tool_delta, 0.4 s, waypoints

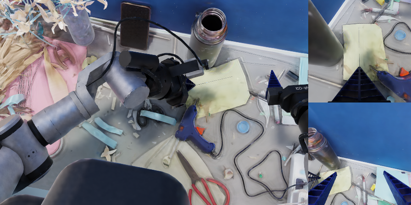R 316 901 273, -6 56 83, 100 -1 8, 103. L 104 1098 296, 66 74 15, 24 -1 -97, 1. Camera 1151, 0 98 22, 100 0 0

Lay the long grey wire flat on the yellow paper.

L500499528501499501499
